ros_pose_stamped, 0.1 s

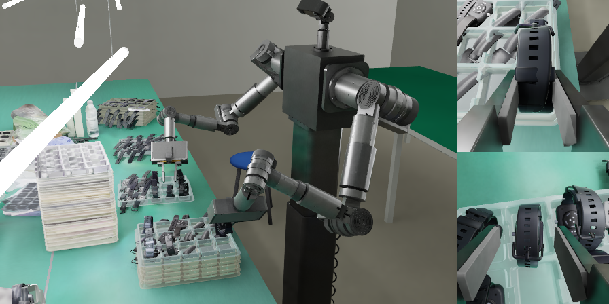R 511 -287 78, 18 61 -77, 95 -30 -2, 39. L 476 330 177, -2 -71 -71, -100 7 -5, 20. Camera 936 1619 903, -32 -88 -34, -94 34 0
right_pose: {position: {x: 0.5107, y: -0.2869, z: 0.0783}, orientation: {x: -0.762, y: -0.552, z: -0.267, w: 0.207}}
right_gripper: {position: 0.0388}
left_pose: {position: {x: 0.4765, y: 0.3299, z: 0.1774}, orientation: {x: 0.621, y: -0.683, z: 0.278, w: 0.265}}
left_gripper: {position: 0.0202}

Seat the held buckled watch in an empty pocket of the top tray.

right_pose: {position: {x: 0.5095, y: -0.2871, z: 0.0712}, orientation: {x: -0.762, y: -0.553, z: -0.265, w: 0.208}}
right_gripper: {position: 0.0383}
left_pose: {position: {x: 0.4763, y: 0.3298, z: 0.1653}, orientation: {x: 0.623, y: -0.682, z: 0.277, w: 0.265}}
left_gripper: {position: 0.0134}
